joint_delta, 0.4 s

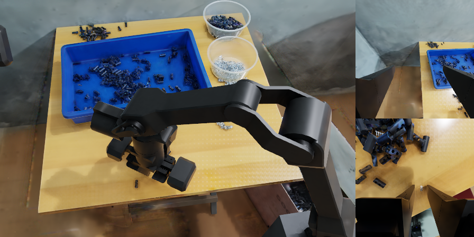R joints 59 120 85 -56 0 94, 198 19 12, -1 -1 -100, -58 -82 1, 20. L joints 0 69 74 -43 0 0, 351 309 296, 79 -1 -62, -1 -100 0, 85. Camera -118 15 696, 56 -9 -83, -15 -99 1

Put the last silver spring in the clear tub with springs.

R499504507496498499480
